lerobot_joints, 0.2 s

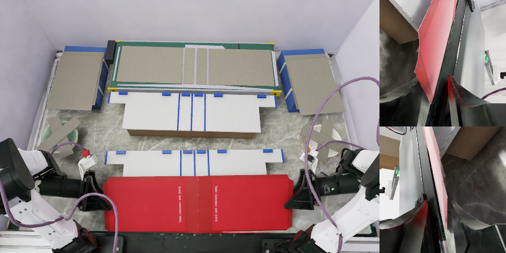R joints -37 122 52 -88 -47 -102, 145 -294 56, -6 96 -27, 49 -20 -85, 36. L joints 32 115 42 -80 53 97, 130 255 57, -3 -97 -26, -48 -21 85, 35. Camera 6 6 914, 41 1 -91, 2 -100 0
{"right_j1.pos": -37.4, "right_j2.pos": 122.2, "right_j3.pos": 52.2, "right_j4.pos": -87.7, "right_j5.pos": -46.9, "right_j6.pos": -101.5, "right_grip.pos": 42, "left_j1.pos": 32.0, "left_j2.pos": 114.9, "left_j3.pos": 41.6, "left_j4.pos": -80.5, "left_j5.pos": 53.0, "left_j6.pos": 96.7, "left_grip.pos": 41}

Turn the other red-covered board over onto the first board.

{"right_j1.pos": -33.5, "right_j2.pos": 122.2, "right_j3.pos": 49.7, "right_j4.pos": -84.8, "right_j5.pos": -52.9, "right_j6.pos": -101.7, "right_grip.pos": 42, "left_j1.pos": 28.1, "left_j2.pos": 114.6, "left_j3.pos": 39.7, "left_j4.pos": -76.6, "left_j5.pos": 59.6, "left_j6.pos": 94.6, "left_grip.pos": 41}
